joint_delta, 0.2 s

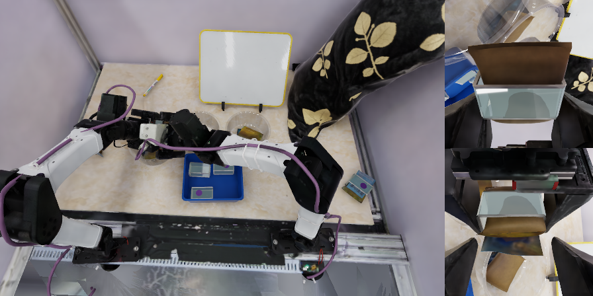R joints 55 102 71 2 2 -43, 324 100 174, 53 70 -48, 78 -17 60, 84. L joints -13 85 57 -25 23 -91, 342 125 152, 45 -50 -74, 79 -17 59, 74. Camera -123 -47 864, 49 -2 -87, -5 -100 0

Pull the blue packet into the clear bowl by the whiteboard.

R500500500500500500477 L500500500500500500459
